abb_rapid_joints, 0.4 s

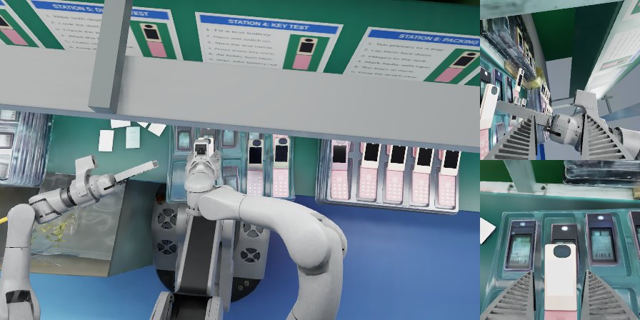R joints 24 -22 -131 -112 156 6 -49, 547 1 80, 45 9 -89, 12 -99 -4, 65. L joints 91 45 -7 -87 -101 66 -35, 477 145 202, 45 -89 4, -17 -4 98, 62. Camera 346 -137 1328, 15 2 -99, 9 -100 0
T_ROB_R: MoveAbsJ [24.2,-21.7,-130.9,-111.7,155.8,6.3,-48.7], vmax, fine, tool0;
T_ROB_R: g_MoveTo 65.0;
T_ROB_L: MoveAbsJ [91.2,45.1,-6.8,-87.4,-101.4,65.6,-35.2], vmax, fine, tool0;
T_ROB_L: g_MoveTo 61.5;

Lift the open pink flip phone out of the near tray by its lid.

T_ROB_R: MoveAbsJ [21.5,-19.6,-131.9,-107.2,154.9,5.7,-46.7], vmax, fine, tool0;
T_ROB_R: g_MoveTo 65.6;
T_ROB_L: g_MoveTo 62.4;
